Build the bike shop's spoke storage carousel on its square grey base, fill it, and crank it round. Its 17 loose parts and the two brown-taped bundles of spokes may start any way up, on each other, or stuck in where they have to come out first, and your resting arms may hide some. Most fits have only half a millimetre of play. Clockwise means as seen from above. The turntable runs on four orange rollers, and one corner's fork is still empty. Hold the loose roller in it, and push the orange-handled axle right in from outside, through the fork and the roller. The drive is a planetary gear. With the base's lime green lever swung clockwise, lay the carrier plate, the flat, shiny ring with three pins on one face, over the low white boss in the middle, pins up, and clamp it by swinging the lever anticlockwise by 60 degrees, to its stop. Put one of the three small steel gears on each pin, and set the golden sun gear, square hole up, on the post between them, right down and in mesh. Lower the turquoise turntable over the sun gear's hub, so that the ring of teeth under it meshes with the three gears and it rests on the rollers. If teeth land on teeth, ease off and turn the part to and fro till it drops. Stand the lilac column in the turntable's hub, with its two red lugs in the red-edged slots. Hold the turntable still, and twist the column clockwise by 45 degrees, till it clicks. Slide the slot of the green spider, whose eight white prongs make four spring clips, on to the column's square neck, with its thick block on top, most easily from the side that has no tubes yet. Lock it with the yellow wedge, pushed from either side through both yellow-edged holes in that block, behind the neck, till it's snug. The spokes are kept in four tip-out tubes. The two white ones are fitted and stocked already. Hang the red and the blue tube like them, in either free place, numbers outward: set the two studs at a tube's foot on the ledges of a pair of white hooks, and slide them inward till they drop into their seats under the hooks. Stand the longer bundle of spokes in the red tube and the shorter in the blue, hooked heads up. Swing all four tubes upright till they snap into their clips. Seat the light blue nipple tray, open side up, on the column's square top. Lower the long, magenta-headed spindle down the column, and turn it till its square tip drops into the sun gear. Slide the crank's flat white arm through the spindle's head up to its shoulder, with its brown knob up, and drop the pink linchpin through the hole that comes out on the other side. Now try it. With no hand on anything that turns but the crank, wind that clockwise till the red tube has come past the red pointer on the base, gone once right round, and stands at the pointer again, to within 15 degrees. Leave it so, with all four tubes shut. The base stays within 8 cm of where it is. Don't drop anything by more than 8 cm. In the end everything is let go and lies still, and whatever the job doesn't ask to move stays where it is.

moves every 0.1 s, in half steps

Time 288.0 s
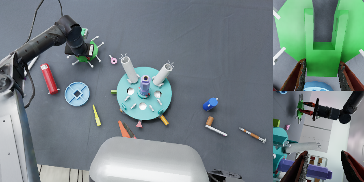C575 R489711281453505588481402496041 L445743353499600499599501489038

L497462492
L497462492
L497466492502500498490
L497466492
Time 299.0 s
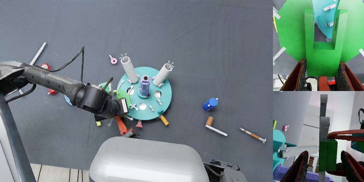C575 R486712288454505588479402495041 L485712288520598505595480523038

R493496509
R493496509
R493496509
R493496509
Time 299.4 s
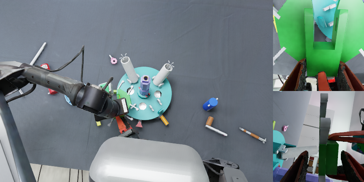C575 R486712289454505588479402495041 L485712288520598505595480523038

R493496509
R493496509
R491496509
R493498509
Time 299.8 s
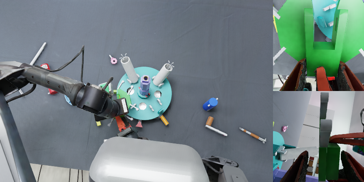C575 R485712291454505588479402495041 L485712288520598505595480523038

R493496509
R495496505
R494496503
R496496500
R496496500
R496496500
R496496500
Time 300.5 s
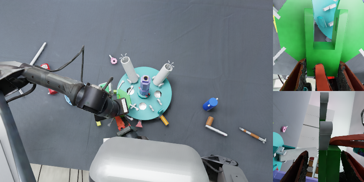C575 R484712292454505588479402495041 L485712288520598505595480523038

R498496500
hold
hold
hold
R500500500502500500468
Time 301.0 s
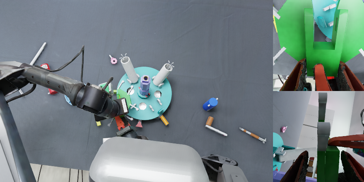C575 R484712292454505588479402495041 L485712288520598505595480523038

R500500500502500500468
R500500500500500500481
R500502500500500498488
R500502500500500498488
R500502500500500500488
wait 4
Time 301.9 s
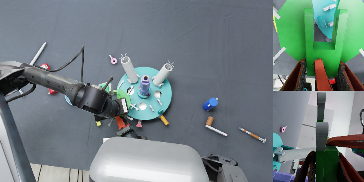C575 R484711292454505588479402494022 L485712288520598505595480523038

L500500500500500500515
L500500500500500500515
L500500500500500500512
R500494498
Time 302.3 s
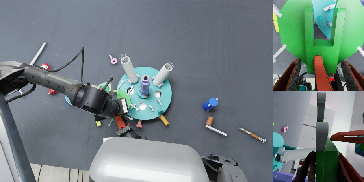C575 R484713292454506588478402495022 L485712288520598505595480523051

R500494498
R500494500
R500496500
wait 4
L496476498
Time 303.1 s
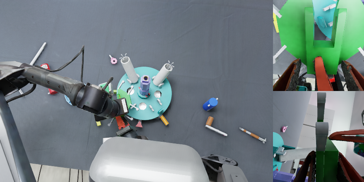C575 R484712292454505589479402495022 L485711288520598505595480522052

L490450497
L490458501
L492482503
L494500499
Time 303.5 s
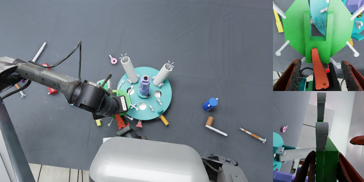C575 R484712292454505589479402495022 L485705289520598507595479522052

L496502497
L496502497
L496502497
L496502497
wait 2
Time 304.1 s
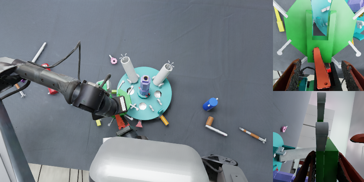C575 R484712292454505589479402495022 L484705289520598506595479522052

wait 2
R509500491498502502490
R518502484497502504490
R524506479493502505490
R528512479493504505490
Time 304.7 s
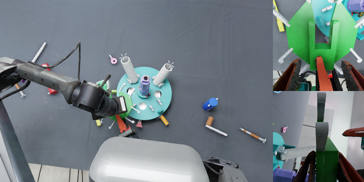C575 R486711289454505589483402496022 L484705289520598506595479522052

R530512478493504505490
R530512478492502503490
R530512480494504503490
R526510483494504503490
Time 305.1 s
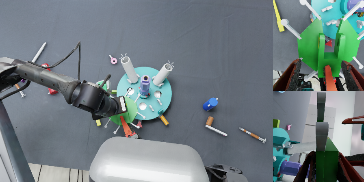C575 R490711285455506589486401500022 L484705289520598506595479522052

R526512485495504505490
R528512484495506505490
R530512484495508505490
R530512482493508505490
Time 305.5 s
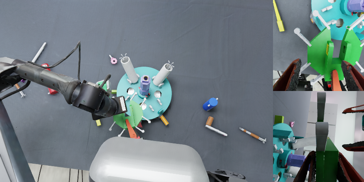C575 R495712282458507591491400503022 L484705289520598506595479522052

R530512482493506505490
R523512491496506502490 L494510503496500500500
R518512498498506500490 L489520505494500503500
R512512503498506500490 L485526508492496503500
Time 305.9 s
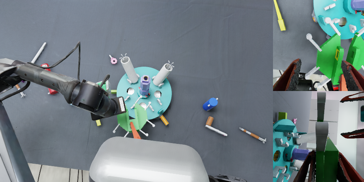C575 R498713280461508592494400506022 L483707288520598503596480522052

R511512505498506500490 L483526510494496503500
R511512505500506500490 L481528512494496503500
R510510503500506500490 L481528512494496503500
R510510503500506500490 L481528512494496503500
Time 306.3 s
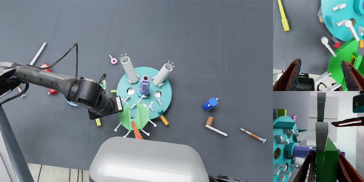C575 R500714281464507593496400506022 L480712289518598498596483524052

R510510503 L481526512494498503500
R509512509500508500490 L482526514496498502500
R508514513500510500490 L484526514496496502500
R506514515500510500490 L481528512494496503500
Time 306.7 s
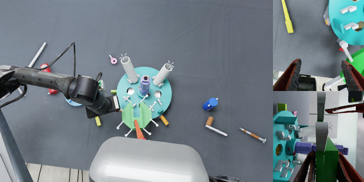C575 R502716282469507595496400506022 L477717290517598495596485525052

R502508516502510502490 L482528514494496503500
R504506518504510502490 L481528512494496503500
R502506518504510500490 L481526512495496505500
R504506518504510500490 L481526512495496505500
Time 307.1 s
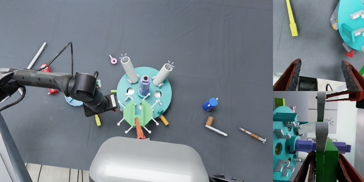C575 R502717285475505597498400504022 L474722291516598491596487527052

R502504518502510502490 L481526512494498503500
R502504518502508502490 L481528510494498503500
R502504518502508502490 L481528510494496503500
R504504518504506500490 L483528510494496503500
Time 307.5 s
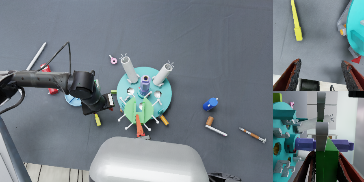C575 R503718287479503598499400503022 L471726293514598488596489527052

R504506516504506500490 L481528512494496503500
R506506517504506500490 L481528510494498503500
R506506517502506500490 L481528510494498503500
R506504517502506500490 L481526510494496503500
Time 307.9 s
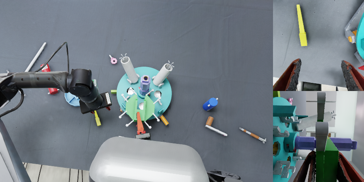C575 R504719290483502598499400502022 L468731294513598484596492528052

R506504517502506502490 L483526510494496503500
R503502512 L481526510495496505500
R501500506 L483526508495498505500
L485524508494498503500
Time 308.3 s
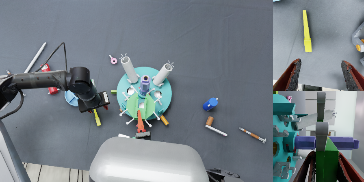C575 R504720291485501599500400501022 L465736295512598481595494530052

L485522508494498503500
R502500504 L485520508494498503500
R502500504 L487518508
L489516507496498502500
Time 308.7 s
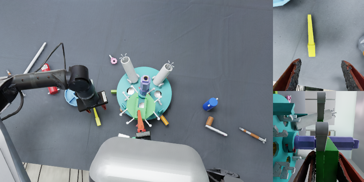C575 R504720291485501599500400501022 L463740296511597477595497530052

L489516507
L489514507496498502500
L491514505
L491512505
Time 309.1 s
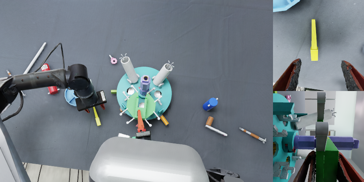C575 R504720292485501599500400501022 L461742297510596475595498531052

L493510505
L493510507498498502500
L493510507
L493510507
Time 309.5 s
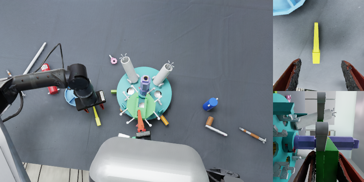C575 R504720292485501599500400501022 L460744297510596475595499531052

L497506504
L495506505498500502500
L495506507
L495508507
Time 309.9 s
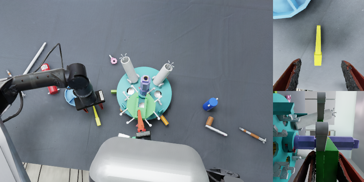C575 R504720292485501599500400501022 L459745297509596474595499531052

L495508505498498500500
L495510505
L495510505
L497508504498500502500
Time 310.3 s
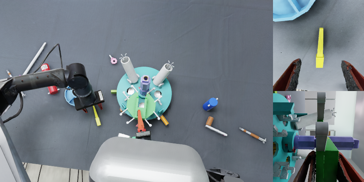C575 R504720292485501599500400501022 L458746297509596473595500532052

L497506504
L498504504
L500502502
L500502504
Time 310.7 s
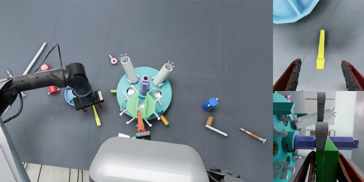C575 R504720292485501599500400501022 L458747298509596472595500532052

L500502504
hold
hold
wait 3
R500502504
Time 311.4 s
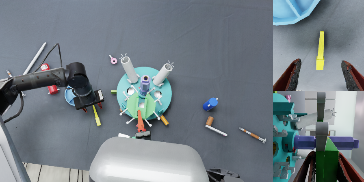C575 R504720292485500599500400501022 L458747298509596472595501532052

R503502506
R503502508
R505504507
R505504505
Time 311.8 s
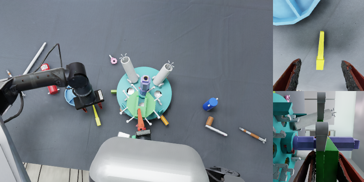C575 R504720293485500599501400500022 L458747298509596472595501532052

R507504505
R507506507
R507506507
R507506509
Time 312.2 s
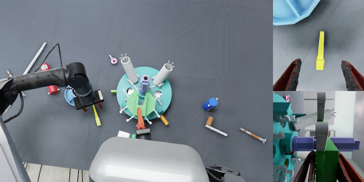C575 R504719294485500599501400500022 L458747298509596472595501532052

R509506505
R509506507
R509508507
R511508511
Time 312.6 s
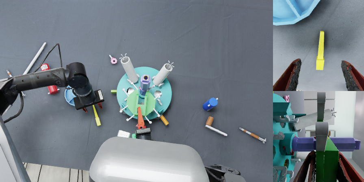C575 R504720294485500599502400500022 L458747298509596472595501532052

R512508513
R512508513
R500500500500500500490
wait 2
R502502502
R504504500
R503506496500500496490
R501506494499500494490
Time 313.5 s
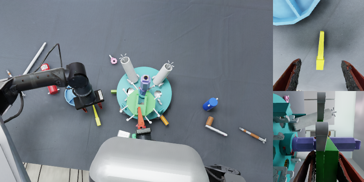C575 R504720294485500599502400500022 L458747298509596472595501532052

R501506494
R503506494
R507508495
R507510495
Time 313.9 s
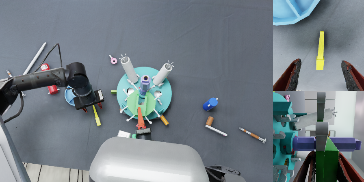C575 R504720294485500599501400500022 L458747298509596472595501532052

R509510495
R507510495
R507508495
R505506495
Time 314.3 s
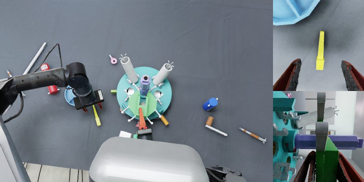C575 R506721294485500599500400500022 L458747298509596472595501532052

R503504496
R503504496
R502504496
R502504498
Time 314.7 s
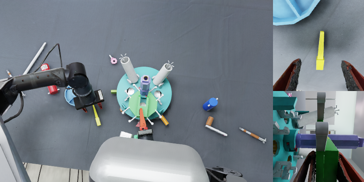C575 R506722293485500599500400500022 L458747298509596472595501532052

hold
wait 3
R502500502
R502502504
R503502506
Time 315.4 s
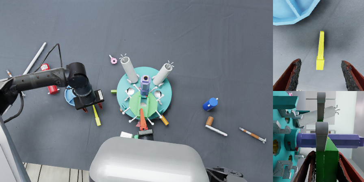C575 R506722293485501599500400501022 L458747298509596472595501532052

R501502506
R501500510
R501500512
R501500512
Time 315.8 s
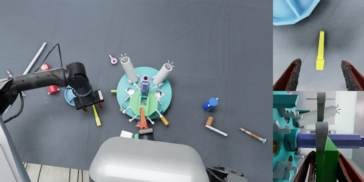C575 R507722294485501599500400501022 L458747298509596472595501532052

R501500510
R501500510
R501498512
R504498514
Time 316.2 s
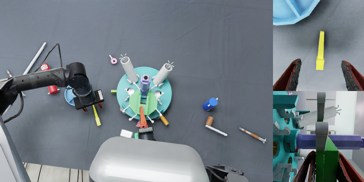C575 R506723295484501599500400501022 L458747298509596472595501532052

R504498514
R504498516
R504498518
R500500500
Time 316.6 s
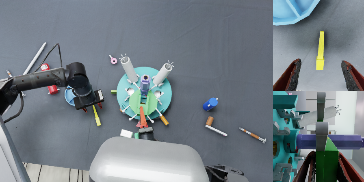C575 R506723295484501599501400501022 L458747298509596472595501532052

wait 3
R500502500
R500502496
R501504494500500502490
R501504494
R500498496
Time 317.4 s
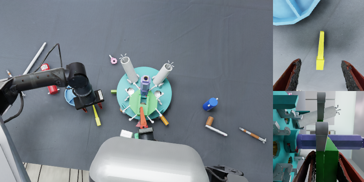C575 R506723295485500599501400500022 L458747298509596472595501532052

R500496496
R498494496
R498492496
R500494498
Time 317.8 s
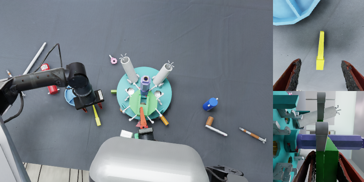C575 R506723295485500599500400500022 L458747298509596472595501532052

R502498502
hold
R501500506
R501498508
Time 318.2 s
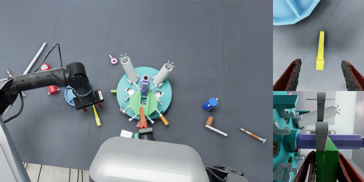C575 R506723295485500599501400500022 L458747298509596472595501532052

R501498510
R501498510
R501498512
R502496514
